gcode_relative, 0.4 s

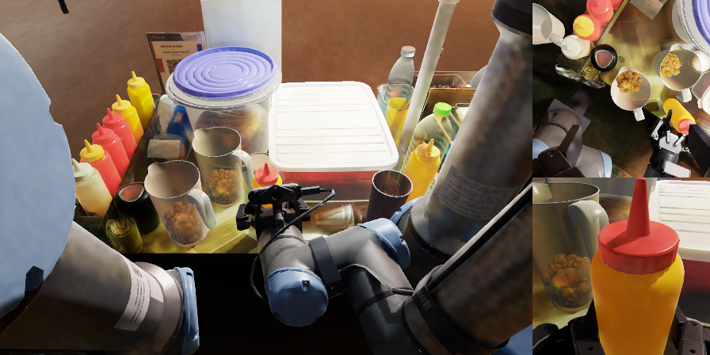R 309 7 104, 91 15 -37, 17 -99 0, 57. L 333 232 482, 0 0 -100, 57 -82 0, 87. Camera -170 -18 628, 72 4 -69, 2 -100 -3

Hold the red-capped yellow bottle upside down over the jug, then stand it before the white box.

T1 G91 G1 X0.0 Y-0.1 Z-0.2 A0.2 B0.2 C0.5 S87.3
T2 G91 G1 X0.0 Y0.0 Z0.0 A0.0 B0.0 C0.0 S87.5
